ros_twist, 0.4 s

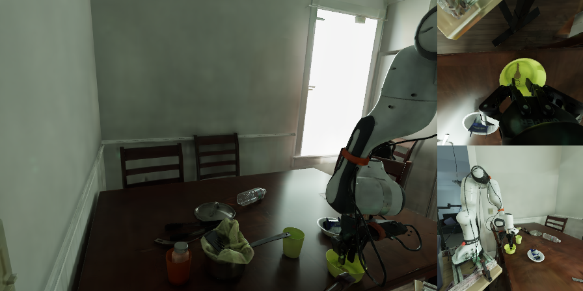R 272 -221 49, 2 -3 -100, 55 83 -1, 31. Camera 195 587 575, 59 -77 -23, -79 -62 4

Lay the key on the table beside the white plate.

twist: {linear: {x: -0.001, y: 0.000, z: -0.024}, angular: {x: 0.00, y: 0.00, z: 0.00}}
gripper: {position: 0.032}
